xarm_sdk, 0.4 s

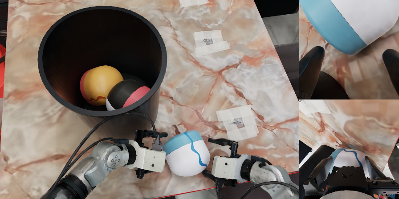R 214 -223 300, 59 51 -62, -80 36 -47, 73. L 260 -103 300, 8 -73 -68, -80 36 -48, 73. Camera 64 -22 1044, 42 -11 -90, -24 -97 0
right.set_servo_cartesian([213.8, -222.8, 299.6, -142.6, 38.9, -88.4])
right.set_gripper_position(850)
left.set_servo_cartesian([259.6, -103.3, 300.5, -144.6, -33.8, -136.0])
left.set_gripper_position(850)

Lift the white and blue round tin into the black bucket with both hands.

right.set_servo_cartesian([215.4, -205.9, 295.9, -142.4, 39.2, -88.2])
left.set_servo_cartesian([253.2, -130.6, 297.0, -144.6, -34.5, -135.8])
left.set_gripper_position(849)
